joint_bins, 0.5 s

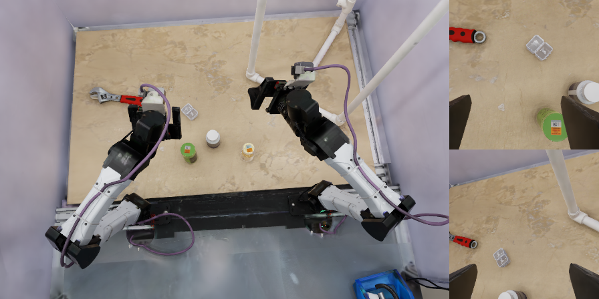R joints 38 61 68 -28 17 34, 293 -119 328, 89 31 -35, 14 -89 -43, 87. L joints -37 55 60 -44 -24 -18, 255 190 249, 81 -11 -58, -12 -99 1, 87. Camera -123 19 1215, 27 -1 -96, -6 -100 -1

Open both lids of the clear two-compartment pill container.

128 128 128 128 128 128 255 183 138 76 201 210 178 255
